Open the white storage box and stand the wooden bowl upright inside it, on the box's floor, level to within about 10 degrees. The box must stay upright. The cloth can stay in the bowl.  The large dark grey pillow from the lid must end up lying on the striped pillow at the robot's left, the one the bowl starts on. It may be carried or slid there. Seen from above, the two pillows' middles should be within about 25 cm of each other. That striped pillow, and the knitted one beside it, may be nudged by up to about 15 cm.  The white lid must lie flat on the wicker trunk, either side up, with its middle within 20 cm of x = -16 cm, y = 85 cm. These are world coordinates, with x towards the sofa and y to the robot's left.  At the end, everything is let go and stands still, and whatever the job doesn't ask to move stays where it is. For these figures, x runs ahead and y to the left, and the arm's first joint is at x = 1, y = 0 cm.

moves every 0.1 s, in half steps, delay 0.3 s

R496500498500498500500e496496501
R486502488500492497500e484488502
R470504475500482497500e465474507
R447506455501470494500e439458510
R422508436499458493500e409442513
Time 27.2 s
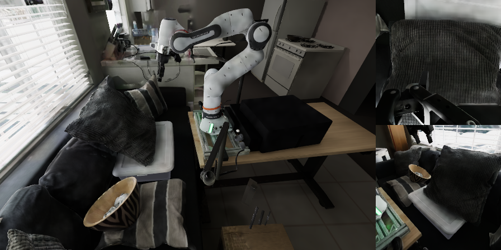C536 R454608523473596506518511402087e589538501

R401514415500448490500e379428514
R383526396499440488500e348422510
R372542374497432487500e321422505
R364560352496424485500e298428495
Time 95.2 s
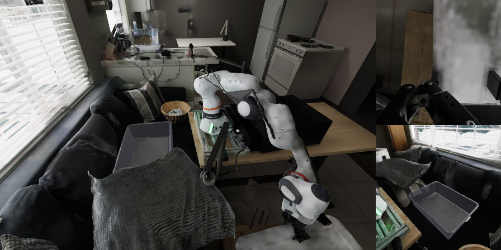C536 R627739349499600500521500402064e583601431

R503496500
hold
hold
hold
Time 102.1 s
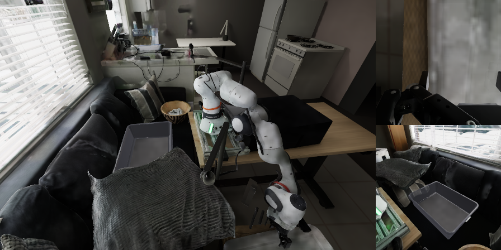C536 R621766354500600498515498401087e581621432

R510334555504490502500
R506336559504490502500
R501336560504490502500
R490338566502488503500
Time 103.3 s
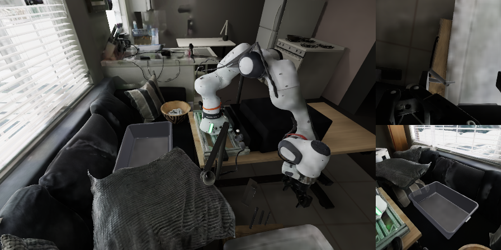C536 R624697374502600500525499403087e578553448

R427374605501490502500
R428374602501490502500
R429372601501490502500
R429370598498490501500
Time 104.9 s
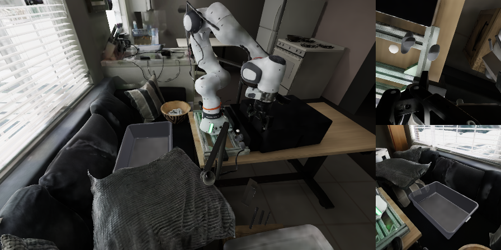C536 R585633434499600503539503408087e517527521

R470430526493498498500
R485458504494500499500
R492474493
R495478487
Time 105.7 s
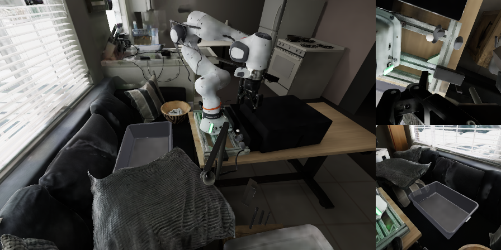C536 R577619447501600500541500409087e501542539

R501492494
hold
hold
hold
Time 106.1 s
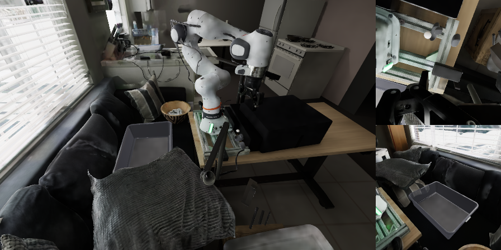C536 R577616445500600500541500409087e502541539

hold
hold
R497500500e498506507
R489502493e504504512
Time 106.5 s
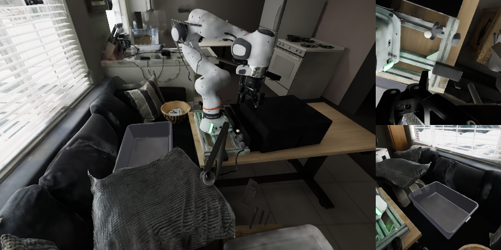C536 R577616445499600500541501409087e503540538

R476502486499504498500e513504520
R462504477499508498500e526504530
R445506469499510498500e540504538
R430508463499512498500e553504545
R416510461499516498500e567504550
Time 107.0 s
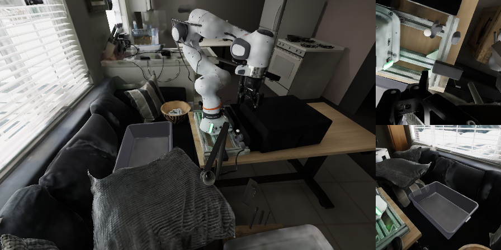C536 R575616443499600500539501408087e505540540

R404514461499518498500e579504550
R392516465499520498500e594504549
R381520471499522498500e606504544
R372522478498522497500e616504539
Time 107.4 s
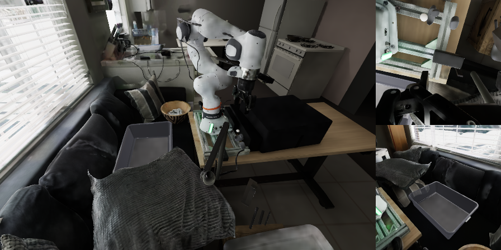C536 R563616437499600501532501405087e514540546

R365524486498524497500e625502530
R359524496496526495500e632502516
R358524507495528497500e636502505
R358526520495528497500e641502492
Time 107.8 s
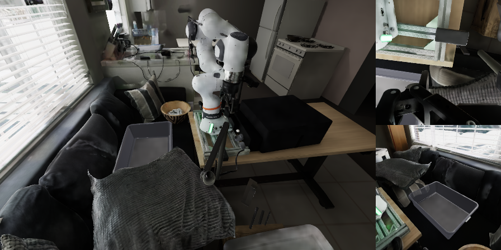C536 R542617434499600502520502402087e530540551

R361526533495528497500e640502477
R363526546493528498500e639502463
R369526557493528498500e631502451
R376526566493528498500e624502438
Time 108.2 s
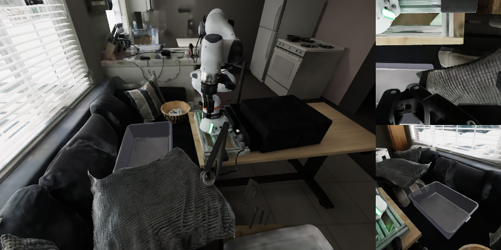C536 R521619436499600503508503400087e547540551

R387526576492526499500e615502430
R396526581493526501500e604502422
R407524585493524501500e593502417
R421524587494524502500e580502414
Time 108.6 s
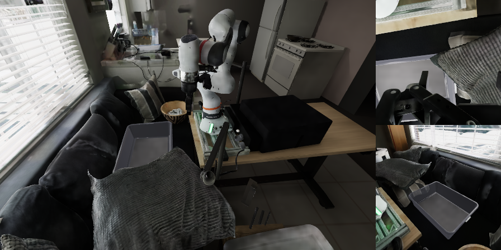C536 R500621447500600503493503400087e566539544

R433522583494522502500e569502416
R445522579494520502500e557502420
R454520571494516502500e546502426
R464518561494514502500e537502433
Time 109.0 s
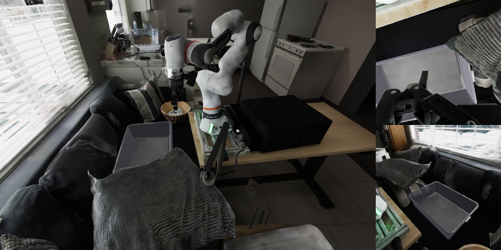C536 R484623464501600503478503402087e581539530

R471518548492512503500e528504445
R479516534492510503500e522504457
R486516518494506505500e516504472
R491514502494504505500e510504484
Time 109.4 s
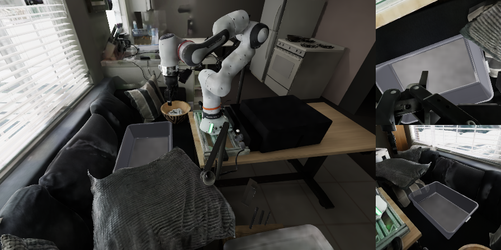C536 R479624475501600503471503404087e586539521

R494512492494502505500
R496512488494500505500
R496510488495500504500
R496512488495500504500
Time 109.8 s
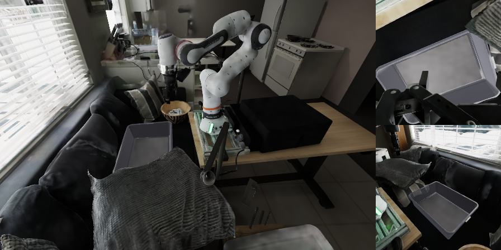C536 R477625480502600503468503405087e588539516

R498510491
R499508496
hold
hold
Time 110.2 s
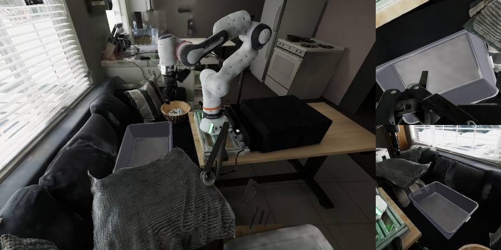C536 R476625479501600501468502405087e588539515

hold
hold
hold
hold
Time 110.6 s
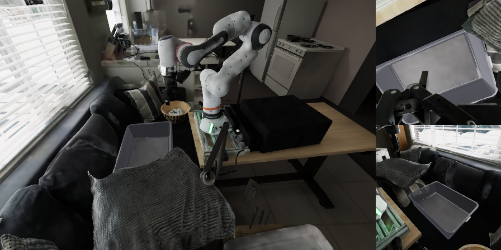C536 R476626479500600500468500405087e588539515

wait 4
R497500502e499498498
R486498508503502500500e490490490
R469496519503506500500e477478480
R445496533506508501500e456460466
R420496550510512500500e429442454
R396500568514514499500e399426445
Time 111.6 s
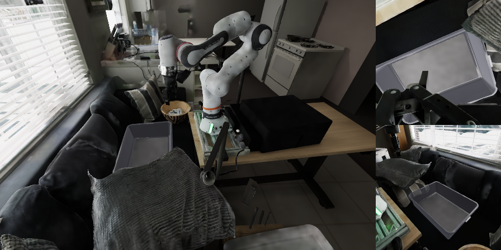C536 R476626479499600500467500406087e589539515

R377506586518516496500e366414439
R363516604519516495500e338410442
R351530624519518492500e310414445
R344544645521518491500e286422457
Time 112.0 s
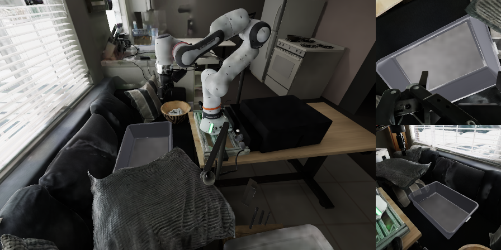C536 R467625485496600503461502408087e584535509

R342562664521520488500e266438470
R345582682520518487500e251456489
R354604700520518487500e241478512
R392586648514512489500e300492520
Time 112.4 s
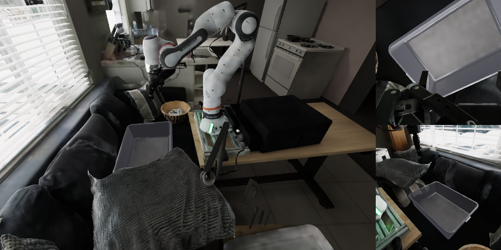C536 R449628503496599512452509413087e565525501

R403602659513510487500e302512535
R413616675516510488500e303532553
R423640710516510488500e296554573
R443616664513508490500e339548560
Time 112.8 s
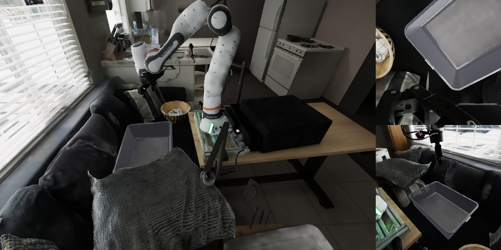C536 R433640529502598520445517418087e536521501

R456638671511506489500e339568577
R473654673510504487500e348586591
R489676691510504487500e351606609
R493640647507502489500e387588589
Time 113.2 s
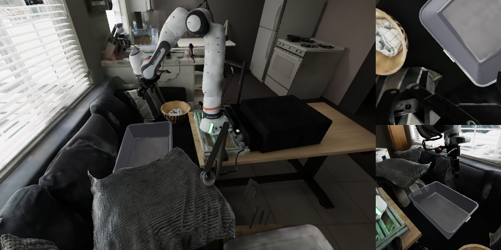C536 R426656554507597524441524423087e514525509

R509654645505502491500e397602596
R521660638504500489500e409612599
R540674642504500489500e419624604
R556684639503498490500e430634608
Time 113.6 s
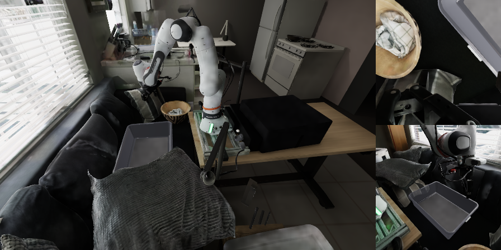C536 R428678580513596526439529426087e496537523

R562682624503498490500e443634603
R559666601501496492500e456626590
R548640577502496493500e468610573
R533608558501494494500e477590551
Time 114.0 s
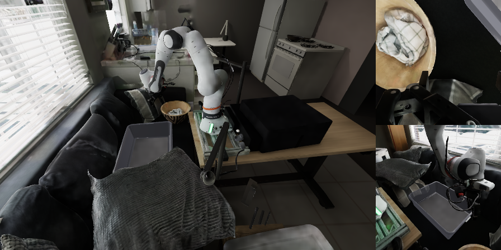C536 R436698597517595526438531427087e488549535

R515574539502494496500e482566532
R503546526505494496500e484542515
R494526515505494496500
R492516509506494498500
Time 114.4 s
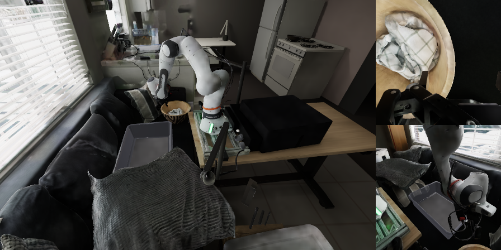C536 R446717607520595524438531427087e485563547

R493512508504496499500
R497514505503496498500
R497514505503496498500
R498514504
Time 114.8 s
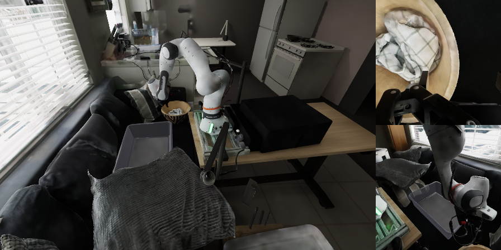C536 R446720609520595524439531427087e485566549

R498512501
R498508501
hold
hold
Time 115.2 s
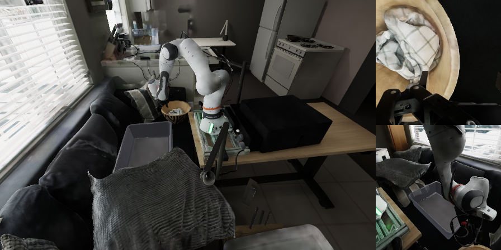C536 R446721610520595525441532426087e484567549

R498496501
R500496500
R502496499
R502496499
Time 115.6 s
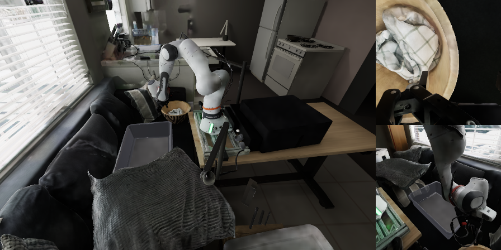C536 R445722610520595525441532426087e484568549

R503498498
R503498498
R503498498
R503498498
R505516503500500500469
R509534508500500500469
R511552514500500500472
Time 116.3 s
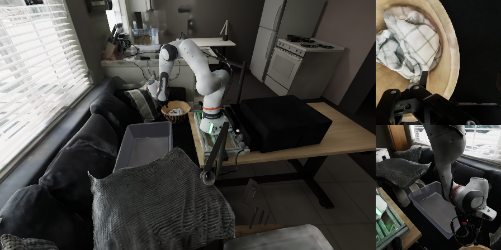C536 R445722610520594526441533426087e484568549

R510566520500500500483
R506570523500500500493
R503566523
R500558523
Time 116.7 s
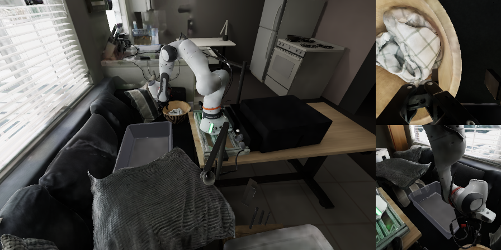C536 R447725611521594526441533426060e483570550

R498542520
R496536518
R495530516
R497528515
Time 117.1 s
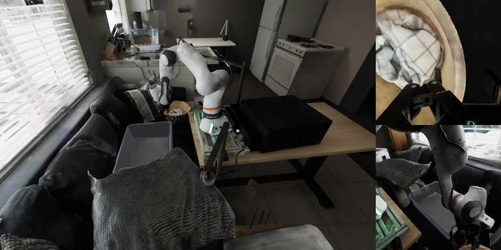C536 R449733613522594526441534426057e481577551

R497530515
R498530514
R500532516
R500528513
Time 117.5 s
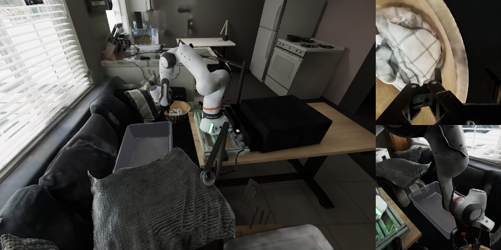C536 R449736614522594526441534426057e481580552

R499522511
R497516510
R496512508
R495510506
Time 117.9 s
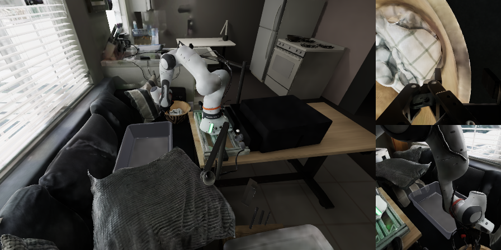C536 R450739615522594526441534427057e481583553

R497510505
R498508501
R499506498
R498502497
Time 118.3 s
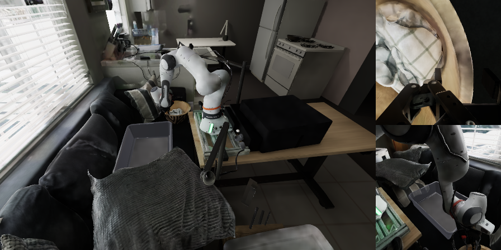C536 R449739616521594526441534427057e481584554

R498500497
R498498497
hold
hold
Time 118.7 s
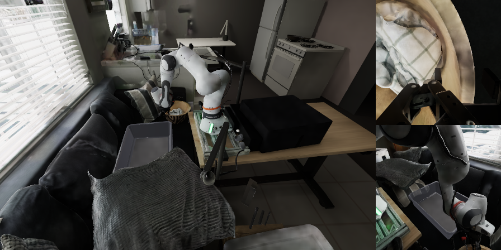C536 R449740616521594526440533427057e481585554

hold
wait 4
R503498500500498497460
R503498500500498497460
R503498500500500497460
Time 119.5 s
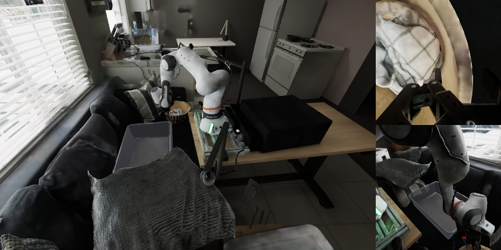C536 R449740616520595526440533427057e481585554

R503498500500500497460
R503498500500500497467
R503498500500500497477
R500498497500500500483
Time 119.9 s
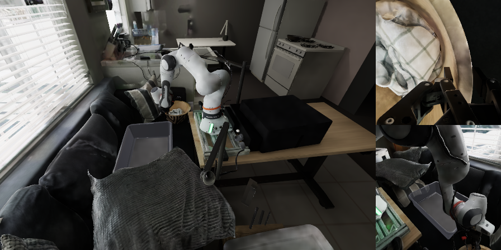C536 R449740616520594526441533426023e481585554

R499500496500500500484
R499500496500500500484
R499500496
R499500496
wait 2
R501470494
R499442493
R499398488
R496360485
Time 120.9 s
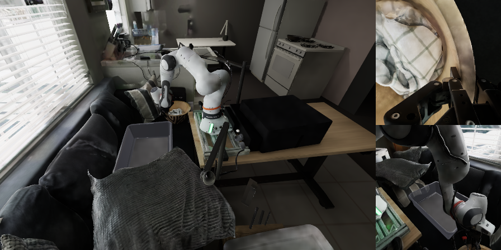C536 R449740616521594526442534426016e481584554

R496332472
R504358479
R508352468502496496490
R508362443502490496490
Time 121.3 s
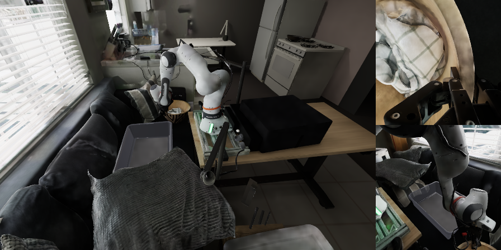C536 R446730614519595526441532426016e483576552

R505364415503484495490
R499368392503480495490
R495370380505478494490
R495372377506478495490
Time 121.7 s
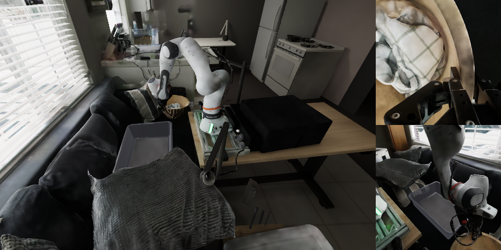C536 R445714607518595526444532424016e486561545

R495374380508478497490
R497374383509478498490
R497376386509478498490
R495376390510480500490
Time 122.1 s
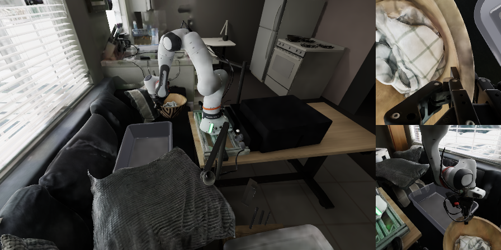C536 R442703590517594528454533418016e488549535

R493376391512480499490
R497398431510486500490
R502422470510492500490
R505444503508500501490
